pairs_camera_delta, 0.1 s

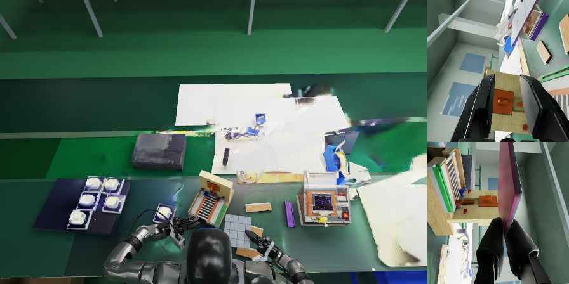R 134 358 980, -80 -52 29, 2 -51 -86, 3. L -65 313 979, 96 -21 20, 3 75 66, 25. Camera 1178, -1 -57 -82

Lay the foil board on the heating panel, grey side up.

R: position x=-33 y=-25 z=-4 rotation rx=+0.0 ry=-6.2 rz=-7.5 grip=-3 | L: position x=-12 y=+0 z=-12 rotation rx=+8.5 ry=+1.0 rz=+6.4 grip=+1
